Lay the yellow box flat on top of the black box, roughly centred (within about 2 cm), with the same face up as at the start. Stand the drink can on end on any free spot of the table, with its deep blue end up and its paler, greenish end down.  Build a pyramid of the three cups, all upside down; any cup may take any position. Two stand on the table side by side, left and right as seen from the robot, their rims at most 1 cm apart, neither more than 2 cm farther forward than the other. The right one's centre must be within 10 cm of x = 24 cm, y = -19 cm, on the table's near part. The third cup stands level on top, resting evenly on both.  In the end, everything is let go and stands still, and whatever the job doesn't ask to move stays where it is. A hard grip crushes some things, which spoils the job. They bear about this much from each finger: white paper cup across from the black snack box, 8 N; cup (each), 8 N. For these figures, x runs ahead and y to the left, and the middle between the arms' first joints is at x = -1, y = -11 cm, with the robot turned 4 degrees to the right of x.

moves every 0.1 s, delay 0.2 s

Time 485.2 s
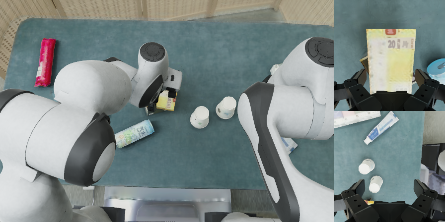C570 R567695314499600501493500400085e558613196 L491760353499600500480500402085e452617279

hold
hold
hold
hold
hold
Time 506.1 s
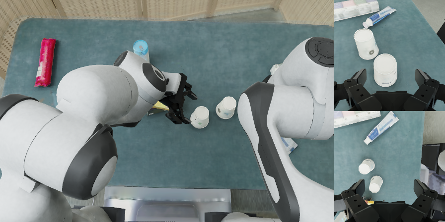C570 R567695314499600501493500400085e558613196 L525747334567571479472498404085e454615275

L504504506
L502502504
hold
L498499501
L498498500
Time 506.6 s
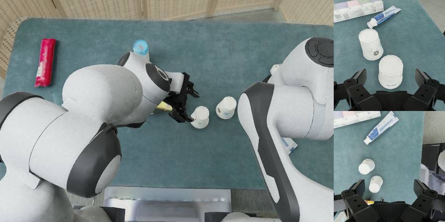C570 R567695314499600501493500400085e558613196 L528748337568571482474500403085e455616276

L498498500
L499498499
L500498498
L500498498
L500498498
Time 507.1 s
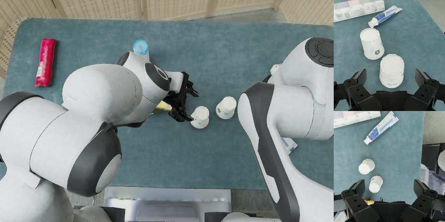C570 R567695314499600501493500400085e558613196 L527748337568571482475500403085e456616276

L500498498
L500498498
L503501497
L507504496
L516514494
L522522493
L521525494
L521527496
L519526499
L517523502
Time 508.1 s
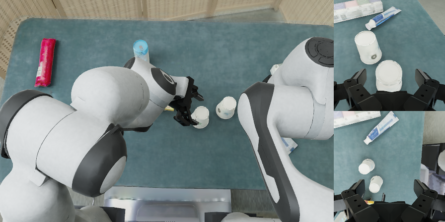C570 R567695314499600501493500400085e558613196 L532752334569570482475500403085e458618277

L515520503
L513517503
L512514503
L511513503
L511512503
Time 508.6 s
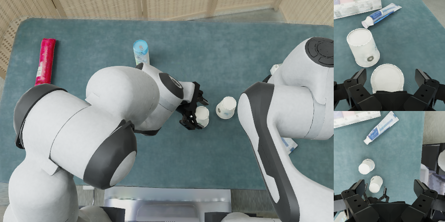C570 R567695314499600501493500400085e558613196 L537757333568571481475499403085e462621281

L511512502
L510512502
L508510503
L506509503
L505507504
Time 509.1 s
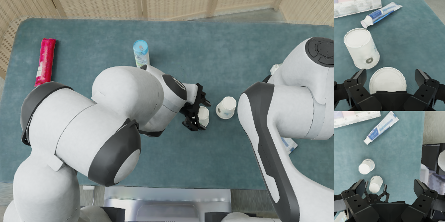C570 R567695314499600501493500400085e558613196 L539760332568571482475499403085e463623282

L504506504
L504506503
L504506503
L504505502
L502504502
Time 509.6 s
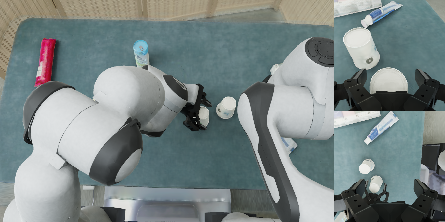C570 R567695314499600501493500400085e558613196 L540760332568571482475499403085e464623283

L501502502
L499500502
L498498502
L498498501
L499498500
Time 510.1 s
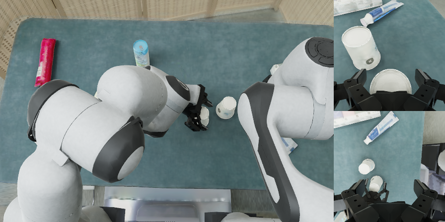C570 R567695314499600501493500400085e558613196 L541762333568571482475500403085e465625284

L500498498
L500498498
L500498498
L500498498
L499498499
L499498499500500500465
L499498499500500500465
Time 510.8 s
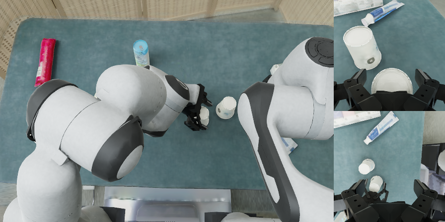C570 R567695314499600501493500400085e558613196 L541762333568571482475500403085e464625284

L499498499500500500467
L499498499500500500482
L499499499
L499498499
L499499499
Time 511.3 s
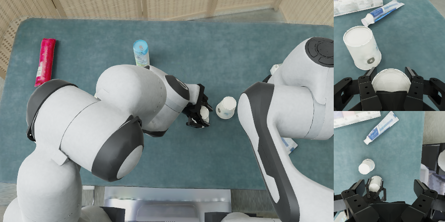C570 R567695314499600501493500400085e558613196 L541762333568571482475500403051e464624284

L499499499
L499499498
L499499498
L499500498
hold
L499486499
L500473499
L500457500
L499446498
L498458496
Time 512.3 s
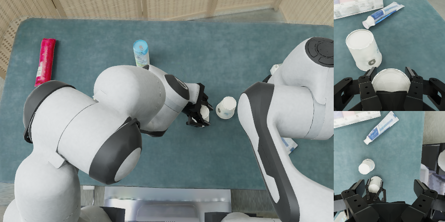C570 R567695314499600501493500400085e558613196 L541759334569571483475501403051e463623282

L497474494
L495491494497502502500
L496503494497502502500
L497506496497502502500
L498506498497502502500
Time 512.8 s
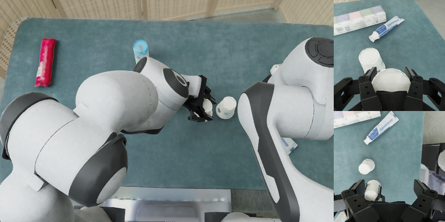C570 R567695314499600501493500400085e558613196 L541745334570570485476503403051e459616274

L499504500498501502500
L500503502
L501503503
L502502502
L503502502
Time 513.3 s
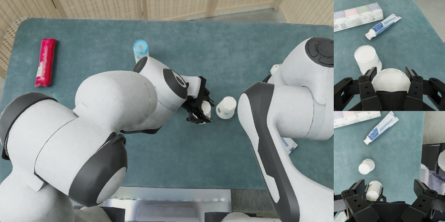C570 R567695314499600501493500400085e558613196 L540746332568571482475500403051e459616274

L503501503
L503501503
L502500502
hold
hold
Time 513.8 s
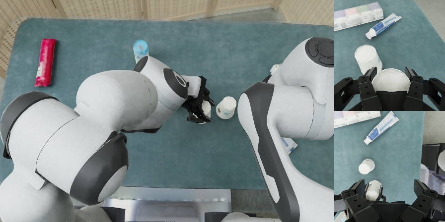C570 R567695314499600501493500400085e558613196 L540747333568571482475500403051e459617275

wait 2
L495501494
L489502489
L478503479
L468504470
L464502466
L461500463
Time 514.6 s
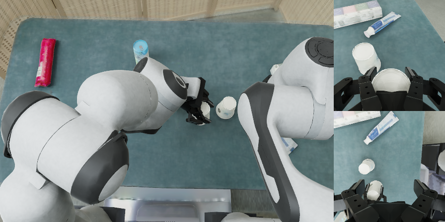C570 R567695314499600501493500400085e558613196 L539749331567571481475498403051e459617275

L460498462502499497500
L461498463502499497500
L470496473502499497500
L477501479503498497500
L483504485503498496500
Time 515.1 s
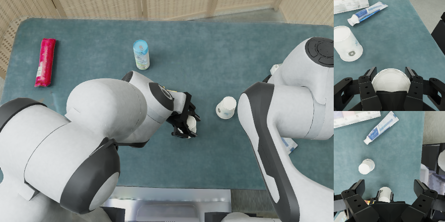C570 R567695314499600501493500400085e558613196 L526753320566572479473496404051e456614271

L485508487503498496500
L487508489503498497500
L489509493503498497500
L492509496503498497500
L494509498502498498500
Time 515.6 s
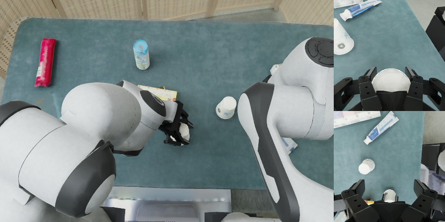C570 R567695314499600501493500400085e558613196 L521756315566572479473497404051e454613270

L495510499502498498500
L496510500502498498500
L496510501503498498500
L497509503503498498500
L497509504503498498500
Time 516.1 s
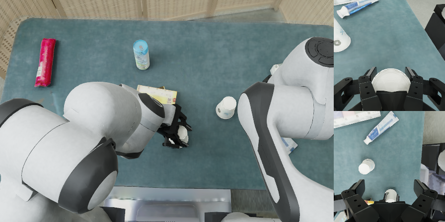C570 R567695314499600501493500400085e558613196 L520759313567572479473497404051e455614271

L497508504503498498500
L498506505503498498500
L498505505503498498500
L498503506503498498500
L498502506503498498500
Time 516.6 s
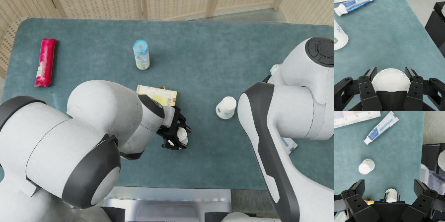C570 R567695314499600501493500400085e558613196 L520761313567571479473497404051e456615273

L498502506503498498500
L498502505503498498500
L498502504502498499500
L499502502
hold
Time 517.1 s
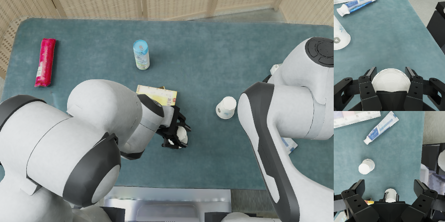C570 R567695314499600501493500400085e558613196 L519761314568571481474499403051e456615273

hold
hold
hold
hold
hold
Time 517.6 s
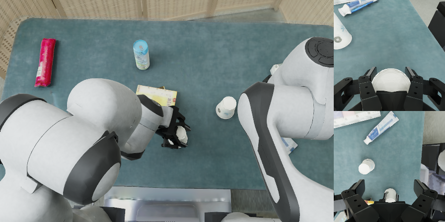C570 R567695314499600501493500400085e558613196 L519761314568570481474499403051e456615274

hold
hold
hold
hold
L500499500500500500534
L500499500500500500534
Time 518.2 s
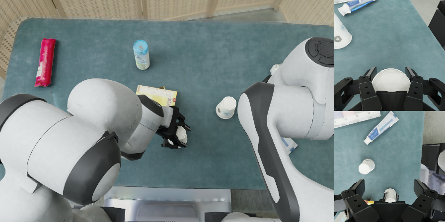C570 R567695314499600501493500400085e558613196 L519761314568571482475499403051e456615274

L500499500500500500533
L500499500500500500521
L500500499500500500509
hold
hold
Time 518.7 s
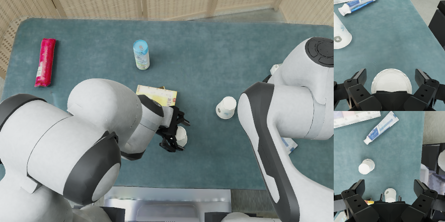C570 R567695314499600501493500400085e558613196 L519761314568571482475500403085e456615274

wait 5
L495493500
L491486501
L476470502
L461456502500499500500
L451453499
L446454495
L447460490498499499500
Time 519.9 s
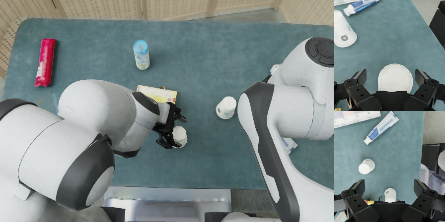C570 R567695314499600501493500400085e558613196 L515757317568572484476501403085e452613271

L460471487
L461478486497500499500
L460483486497500499500
L454484487496500499500
L462486488496500499500
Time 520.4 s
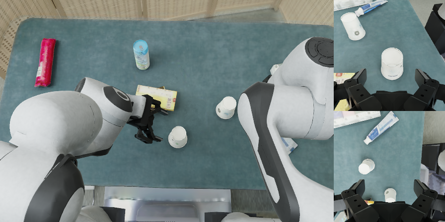C570 R567695314499600501493500400085e558613196 L498746319569571487479503402085e443607258

L460487488497500499500
L458489487497500500500
L454490486497500500500
L462490487
L461491487497499499500
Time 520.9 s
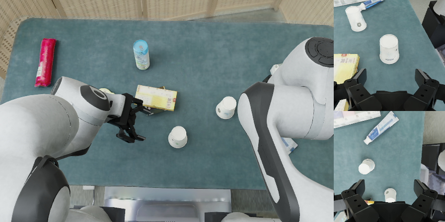C570 R567695314499600501493500400085e558613196 L483744320569572488481502402085e438606254

L459493486
L454494486498500499500
L463494486
L461495486499500498500
L460495486
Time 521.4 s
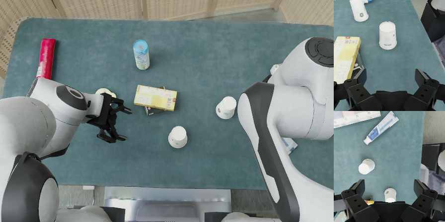C570 R567695314499600501493500400085e558613196 L468743320569572490485501401085e434606252

L455495485499501499500
L463495487
L462495489498501498500
L460495490498501498500
L455496491
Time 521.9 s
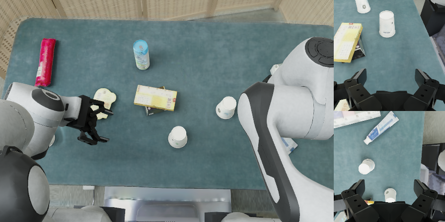C570 R567695314499600501493500400085e558613196 L453744319569572493489501401085e431606252

L461497491498501499500
L459499491
L457502490497502499500
L453503490497502499500
L460504491496502498500
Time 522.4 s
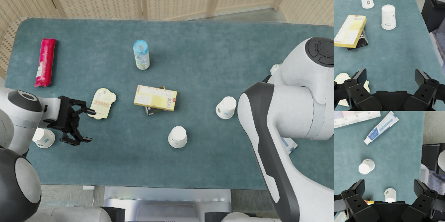C570 R567695314499600501493500400085e558613196 L439742319570572496492503400085e428606251

L458505490496502498500
L456505490496502498500
L451505489496502499500
L459504489496503499500
L457504489496502499500
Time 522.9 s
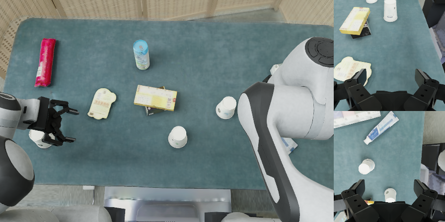C570 R567695314499600501493500400085e558613196 L424742320570571499495503400085e425607255

L456504488496502499500
L451504488496502498500
L459503488496503498500
L457504487495503498500
L456504487495503499500
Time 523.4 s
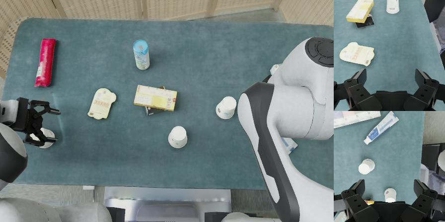C570 R567695314499600500493500400085e558613196 L409743320570572502499504400085e421609261

L452504487495502499500
L460503487495502499500
L461504487495503498500
L466504486495503498500
L468505487496503498500
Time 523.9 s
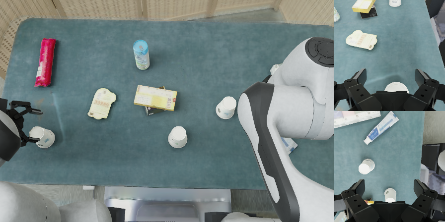C570 R567695314499600500493500400085e558613196 L394743321570572504502504400085e417612267

L471505486496503498500
L475504486496503498500
L480502487495503498500
L484501488496503498500
L489503488496503498500
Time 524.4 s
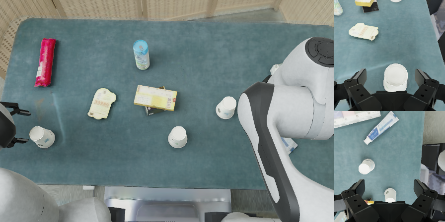C570 R567695314499600500493500400085e558613196 L384745320570572505503504400085e413615272

L492506488496503498500
L494508488496503498500
L496510488496503498500
L496508489497503498500
L496505491497503498500
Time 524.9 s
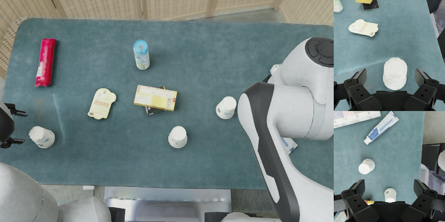C570 R567695314499600500493500400085e558613196 L382746320570572504503503400085e411617274

L496502492497502499500
L496501493497502499500
L497500493498502499500
L497500492498502498500
L497500492498502498500
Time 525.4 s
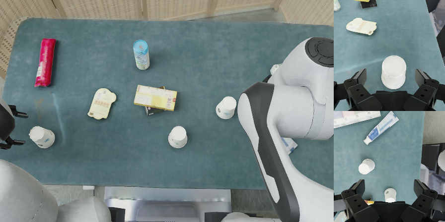C570 R567695314499600500493500400085e558613196 L381748320570572503502502400085e411618276

L497500492498502499500
L497500493
L499500496
L501499498
hold
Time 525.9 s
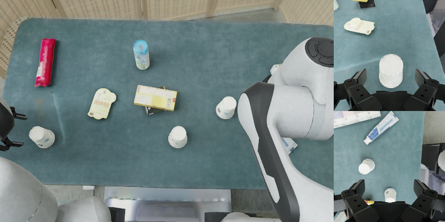C570 R567695314499600500493500400085e558613196 L380748318571571501501500400085e410618277

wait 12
L504502500
L508506501
L518515501
L525523502
L524524503
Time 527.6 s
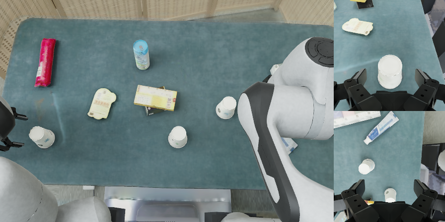C570 R567695314499600500493500400085e558613196 L381749317571570499500500400085e410618277

L523524505
L519522507502497500500
L516521507502496500500
L513520507502496501500
L511520507502497501500
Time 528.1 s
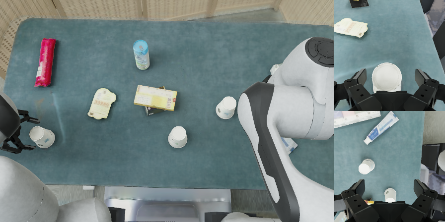C570 R567695314499600500493500400085e558613196 L389754316571570497497498400085e412619278

L509518507502497501500
L508517508502497500500
L507517508502497500500
L507517508502497501500
L506517507501497501500
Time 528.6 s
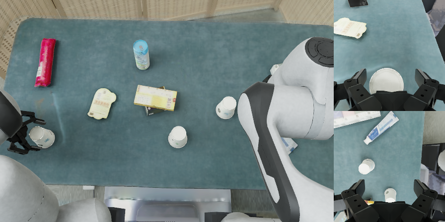C570 R567695314499600500493500400085e558613196 L393757316571570497497498400085e412619279

L505515507501496501500
L503513507501496500500
L501511507502496501500
L500510507502497501500
L500510507502497501500
